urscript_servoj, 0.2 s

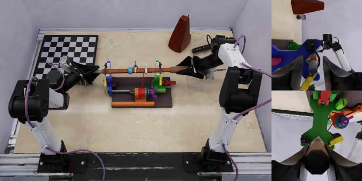R joints -7 114 89 -66 -45 79, 380 -204 137, 7 70 -71, -99 -1 -10, 28. L joints 2 108 32 74 48 -89, 385 171 137, 70 -71 -3, 3 -1 100, 35. Camera -165 -13 957, 48 1 -88, 0 -100 -1
servoj([-0.1182, 1.9864, 1.5503, -1.1528, -0.7786, 1.3852]) # right
rq_move(173) # right
servoj([0.0395, 1.8781, 0.5532, 1.2835, 0.8396, -1.5567]) # left
rq_move(153) # left

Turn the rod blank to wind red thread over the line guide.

servoj([-0.1161, 2.0535, 1.6393, -1.3295, -0.7683, 1.4143]) # right
rq_move(204) # right
servoj([0.0440, 1.9076, 0.5094, 1.4521, 0.8348, -1.5649]) # left
rq_move(241) # left
